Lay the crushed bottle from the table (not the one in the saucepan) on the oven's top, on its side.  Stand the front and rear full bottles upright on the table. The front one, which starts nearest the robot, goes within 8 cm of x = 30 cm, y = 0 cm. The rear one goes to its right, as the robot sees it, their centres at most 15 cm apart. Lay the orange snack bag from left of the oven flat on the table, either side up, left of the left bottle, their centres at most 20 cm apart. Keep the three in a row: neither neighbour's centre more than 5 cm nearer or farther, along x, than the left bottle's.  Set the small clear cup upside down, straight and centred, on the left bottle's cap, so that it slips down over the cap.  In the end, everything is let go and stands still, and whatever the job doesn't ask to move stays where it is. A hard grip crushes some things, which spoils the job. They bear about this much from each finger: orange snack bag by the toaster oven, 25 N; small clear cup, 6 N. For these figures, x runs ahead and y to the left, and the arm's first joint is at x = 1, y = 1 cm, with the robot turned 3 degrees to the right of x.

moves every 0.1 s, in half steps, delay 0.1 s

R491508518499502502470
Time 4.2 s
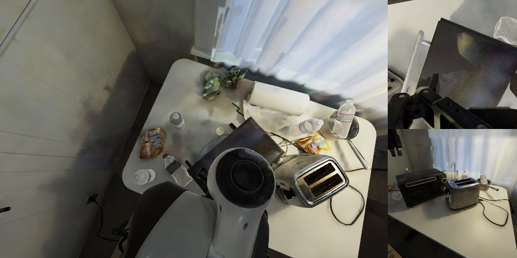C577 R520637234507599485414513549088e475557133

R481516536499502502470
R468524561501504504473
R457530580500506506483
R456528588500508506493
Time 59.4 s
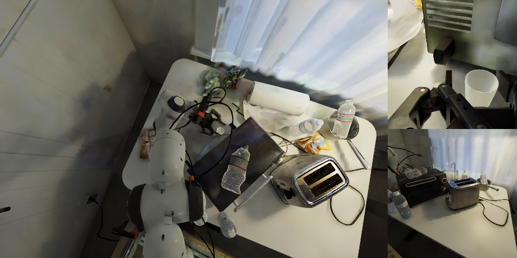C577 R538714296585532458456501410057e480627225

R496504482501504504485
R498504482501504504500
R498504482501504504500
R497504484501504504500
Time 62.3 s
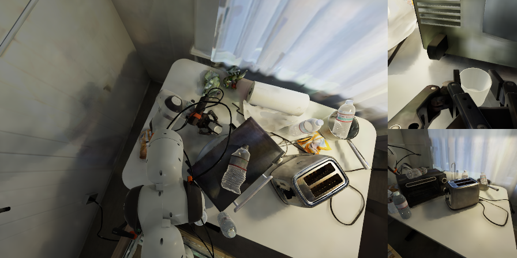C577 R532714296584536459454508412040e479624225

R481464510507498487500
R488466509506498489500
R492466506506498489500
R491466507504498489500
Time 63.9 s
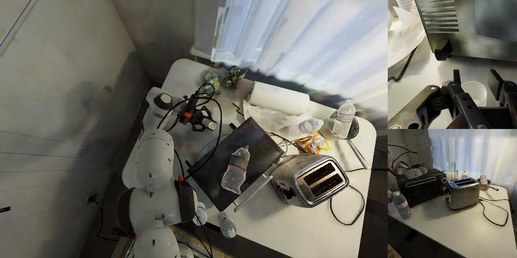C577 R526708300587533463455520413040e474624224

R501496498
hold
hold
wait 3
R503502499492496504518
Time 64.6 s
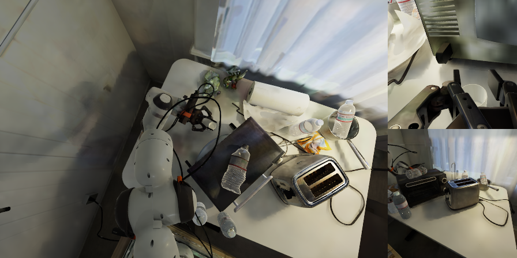C577 R526707300587532463456521413040e474624224

R506504500487494506518
R509506503481490512515
R513508507476488515506
R513518507477490517500
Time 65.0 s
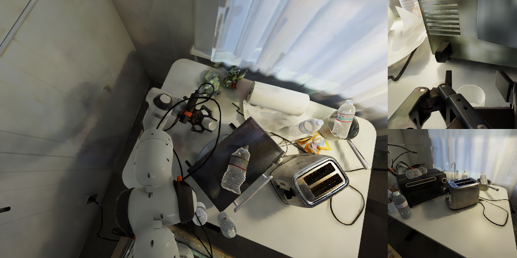C577 R526707300587531463458513410058e474624224

R514528509479490516500
R511530510487492512500
R507536511494494511500
R503540510497496508500
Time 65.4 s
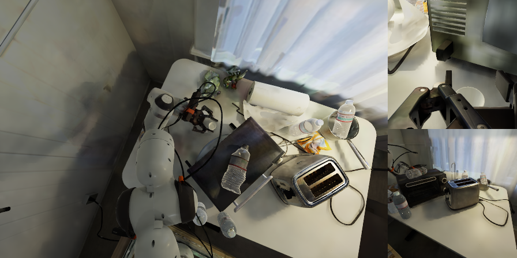C577 R527708299587532463460502408058e474624224

R502542511500498506500
R502544511502498507500
R502544513502498507500
R503538516502498505500
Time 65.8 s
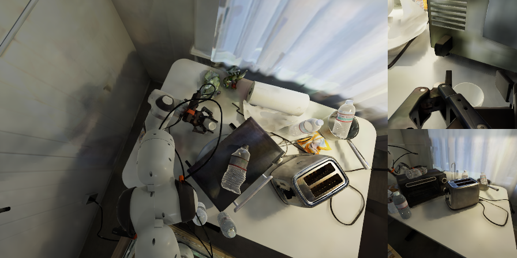C577 R528710299587531463461499408058e475625225

R503532516504498506500
R502528518504498506500
R502524518504500506482
R502522518504500506482
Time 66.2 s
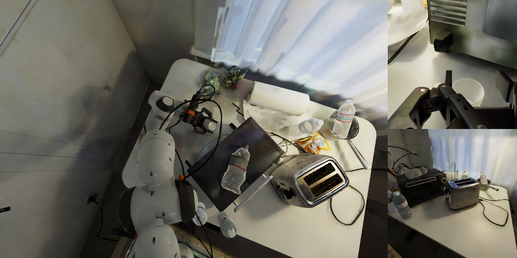C577 R527712299587532463462499408057e475626225

R502522518504500506485
R503520516504500506495
R502518511
R500514506
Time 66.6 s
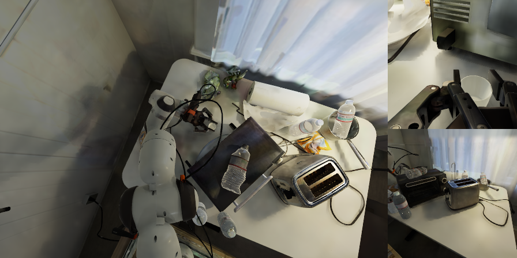C577 R528713300587533464462500408040e475627225

R499512504
R497510503
R497508501
R497506501
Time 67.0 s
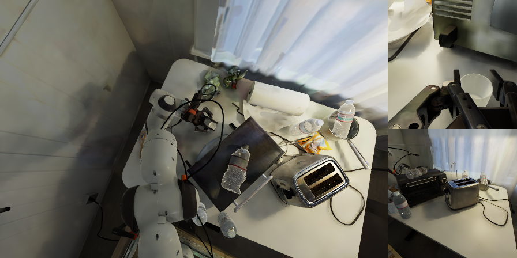C577 R528714301587534464461500408040e476628225

R498506499
R498504499
R498504499
R498504499
R498504499
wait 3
R496494501505500498500
R491486501508500494500
R485472505516498491500
R481458506524498487500
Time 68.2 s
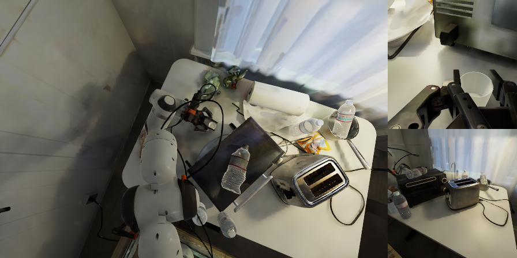C577 R528714301587535465462501408040e475628225

R478450503526498486500
R480442495524500485500
R488444487515500486500
R496450482508502488500
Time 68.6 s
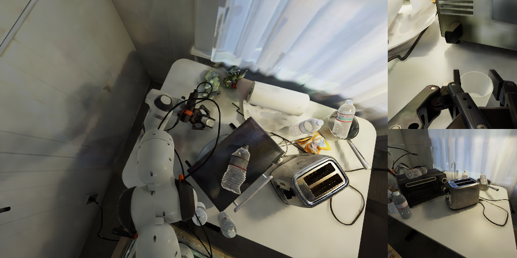C577 R525713305588536470463513408040e474626225

R503458480506502489500
R505462480503502491500
R505464480503502491500
R505464480503500492500
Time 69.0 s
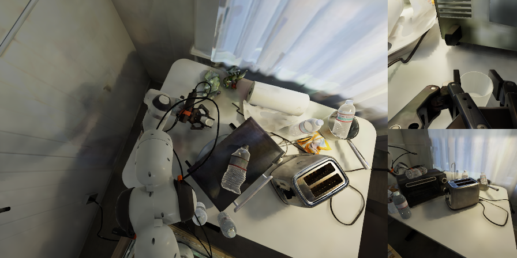C577 R524712305589535470463515408040e474624224

R505466480501500492500
R503476480498500493500
R502490482
R502502484
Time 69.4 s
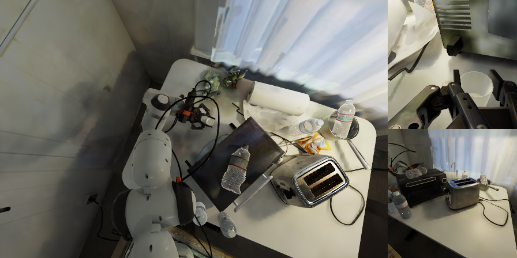C577 R524706304590534471464518409040e473621224

R501508490
R501508496
R499504502
R498502506
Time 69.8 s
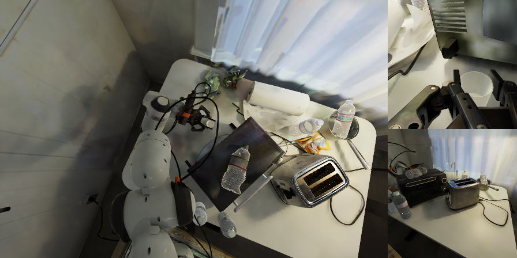C577 R525707302590532471464517408040e473619223

R498500506
R498500506
R500500506
R500502506
R501502504
R501502504
R499504502
R499504502
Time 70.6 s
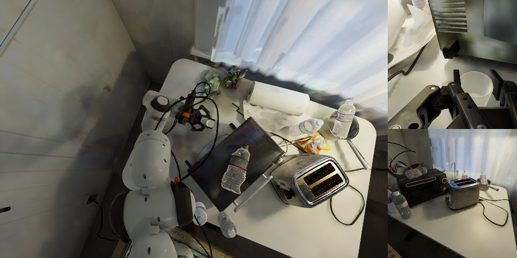C577 R524707302590532471464518408040e473619223

R500504500
hold
hold
hold
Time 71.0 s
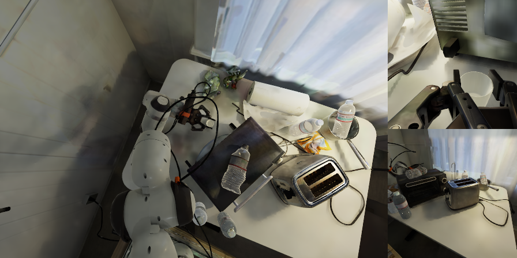C577 R524707302590532471464518408040e473620224

hold
hold
hold
hold
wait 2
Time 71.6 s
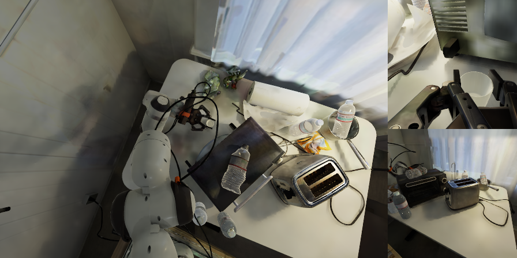C577 R524707302590532471464518408040e472620224

R487494489507500498500
R476488479515500495500
R455478460527498489500
R438468442536498483500
R444468442531496484500
R444460436534494482500
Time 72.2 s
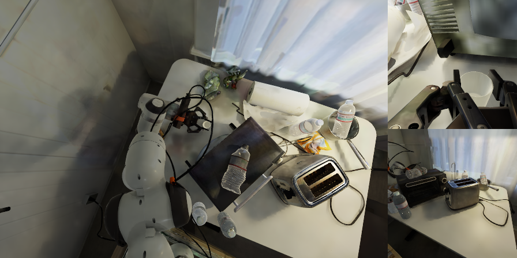C577 R518706300592530473464529411040e470617222

R447458428538494482500
R458460432533496484500
R454458426536494483500
R450456425538494482500
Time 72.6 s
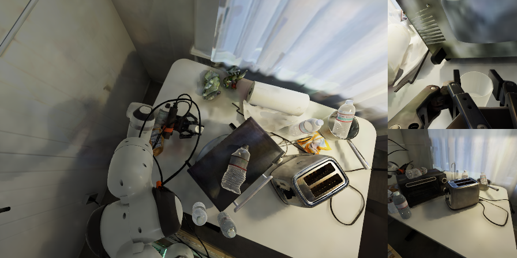C577 R509702293594526479469546417040e464608219

R458462432535494485500
R453460428538494484500
R450458425541494481500
R462462433535496485500
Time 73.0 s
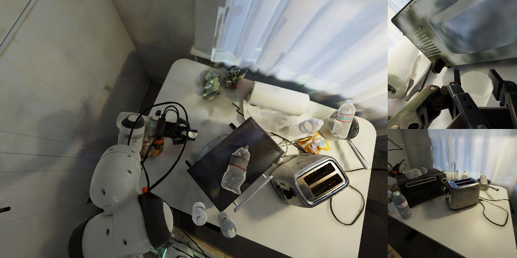C577 R501698286597521484475561425040e460602214

R459460430538494484500
R457458425541494481500
R470464436533494484500
R465464430538494484500
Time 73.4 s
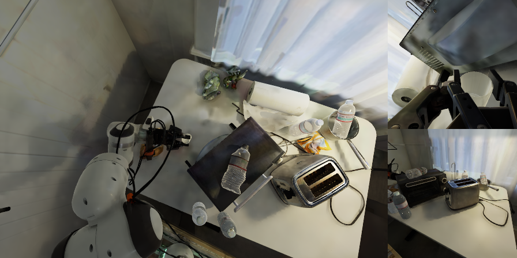C577 R493694278598514489482576437040e455598210

R465462426542494483500
R464458417549496481500
R464456411552496480500
R468456406552496480500
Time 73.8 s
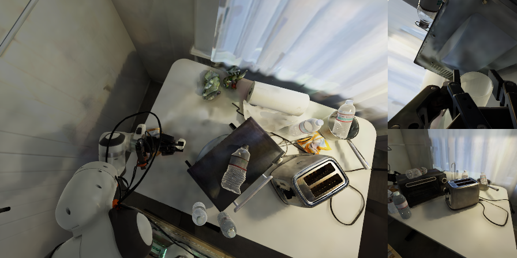C577 R487689271600505493492588453040e450595207

R474458401554498481500
R482460402554500481500
R488462402554500481500
R496464405553500483500
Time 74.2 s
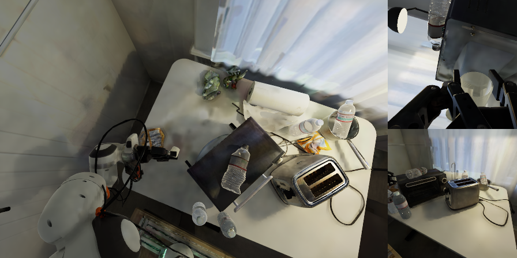C577 R480684261600495495504597477040e446593203

R502464405553500483500
R510462406555500483500
R516462406555500482500
R523462406555500482500
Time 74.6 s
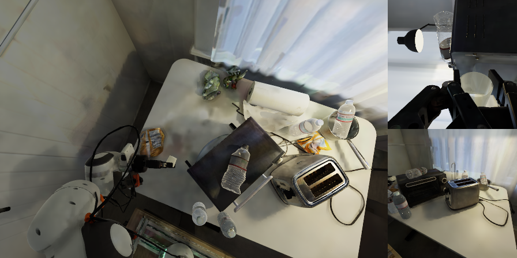C577 R478680250599486494515599503040e442592200

R528464408555500483500
R535464408555500483500
R539464408555502483500
R546464408555502483500
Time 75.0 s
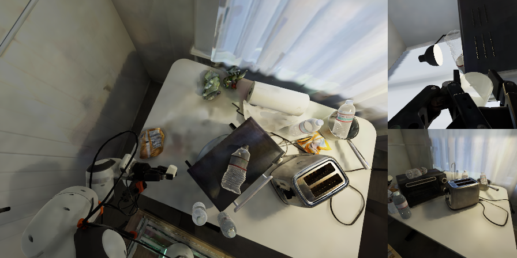C577 R480676240597477489525593529040e441591197

R550466407555502483500
R554466407555500483500
R557466406555500483500
R560466404554500485500
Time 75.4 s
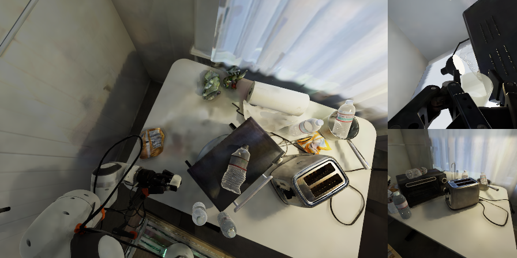C577 R485673231594471483533579551040e441589195

R560466404556502486500
R558468404556502486500
R558470404556502486500
R558472404556500486500
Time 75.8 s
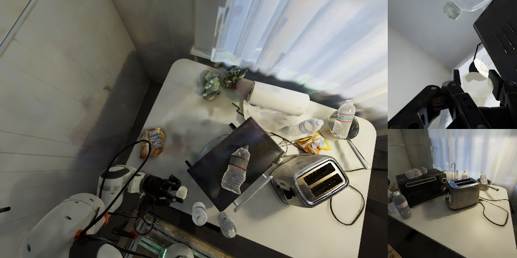C577 R492669221591467475541559570040e443585193

R560474403555500488500
R560478403555500488500
R557482406552500491500
R545488421542500496500
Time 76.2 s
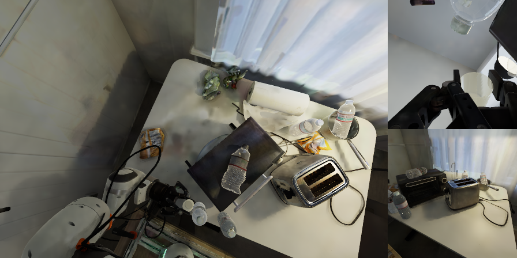C577 R499665211587465467545534582040e445582191

R541496427539500499500
R536504434536500500500
R535508438534500499500e503470461
R533510442530502500500e497474461
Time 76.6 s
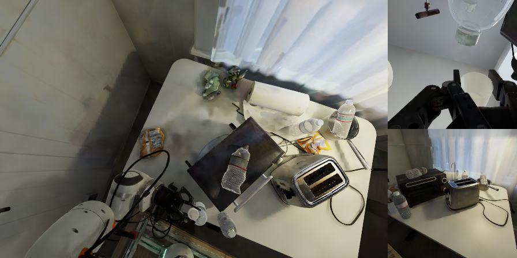C577 R503663205586467461546517587040e447578189

R527512448523502500500
R521518454521500501500
R521522459518500502500
R521524459518502502500e480496478
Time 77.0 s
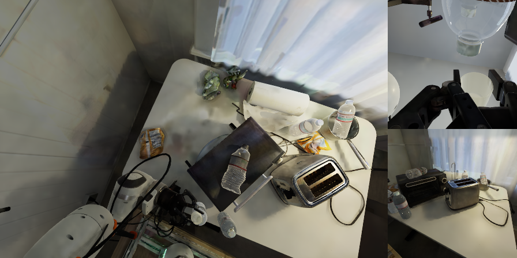C577 R506664203586469459545507589040e445578186

R522524461516504502500e473502475
R517520464513502500500
R511516468508502501500
R511516468
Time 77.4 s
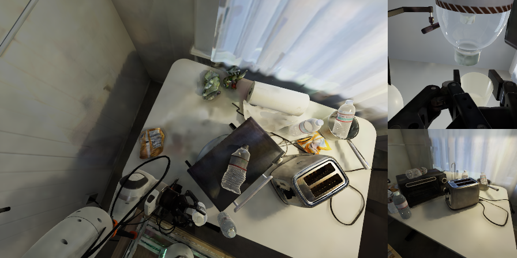C577 R507666202585471457546502589040e442578185

R511514468506502502500
R513512469505502504500
R511512468505502504500
R509508474
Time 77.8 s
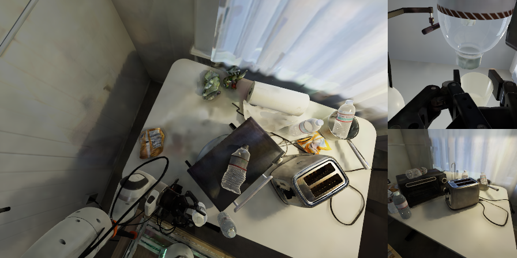C577 R507667201585471457546501589040e441579184

R507504481
R503500491
R499498496
hold
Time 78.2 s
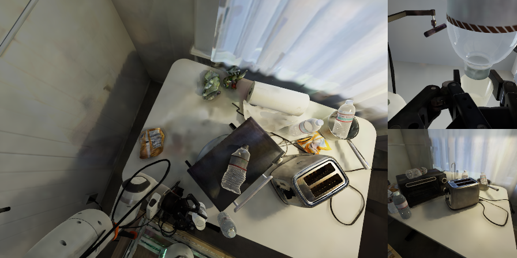C577 R509668198585471456546500589040e441579184

hold
hold
hold
hold
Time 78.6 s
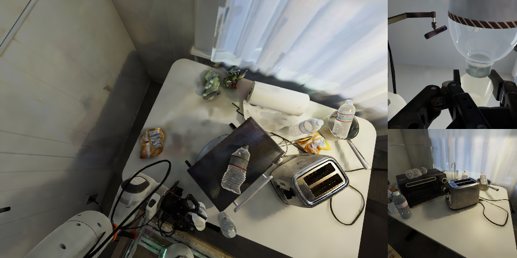C577 R508667198586473456546500589040e442577183

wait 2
R499506502
R497510501
R497520501
R497526501e447536494
R497528501e436542490
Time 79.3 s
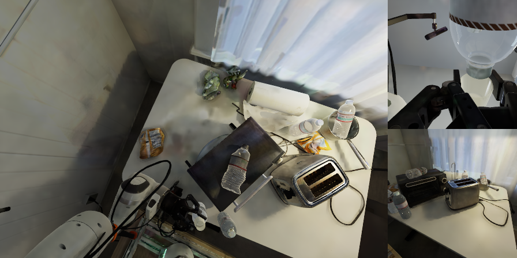C577 R508668197586474455546500589040e441578183

R498526506
R497524508493498495500
R499524508493500495500e434552489
R501524509494502498500e434552487
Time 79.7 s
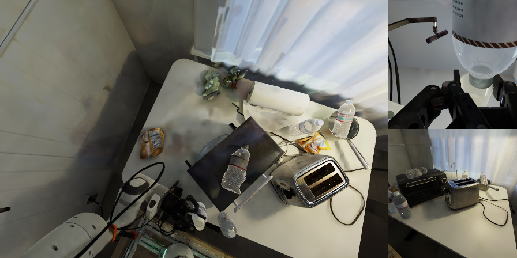C577 R508671196586474455546499589040e436581181

R499526510
R498524512
R498522512e461538497
R498520512e468532499
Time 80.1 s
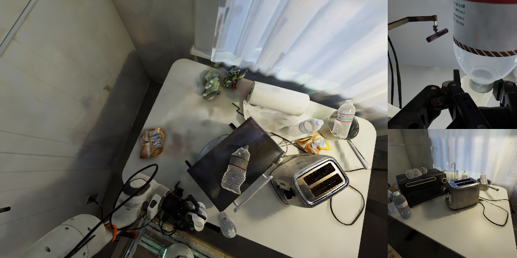C577 R508673196585473456546498589040e430584179

R498516512
R495512513
R495510513
R496508511
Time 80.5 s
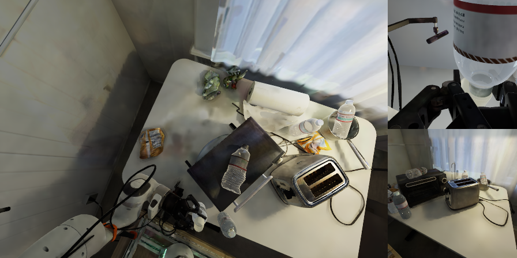C577 R508674196585473455546499589040e428586178

R497504509
R498500506
R501498504
R499496502
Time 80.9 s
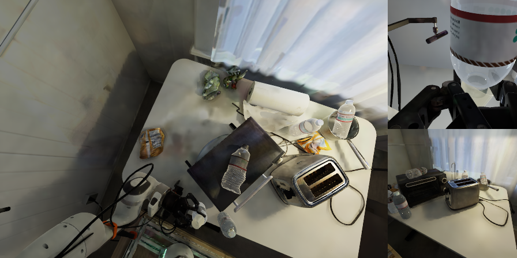C577 R508675198585473455546500589040e427588179

R500496500
R501496498
R501496498
R501496498
R501496498
R501496498
R499496497
R499496497
R499496497
R499496497
R501496498
R501496498
R501496498
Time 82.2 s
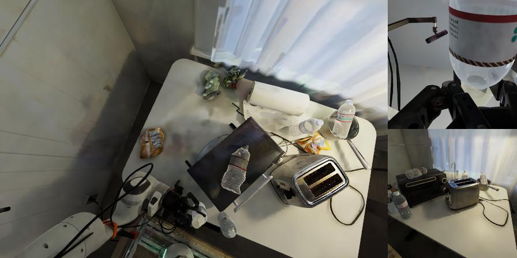C577 R508675198585473455547500589040e426588179

R501496498
hold
hold
hold
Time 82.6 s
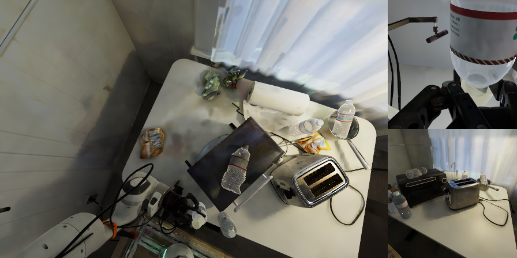C577 R508675198585473455547500588040e427588178

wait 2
R504500501
R508498501
R511498500e477514481
R513498500e469518474
R510502501
R506508500
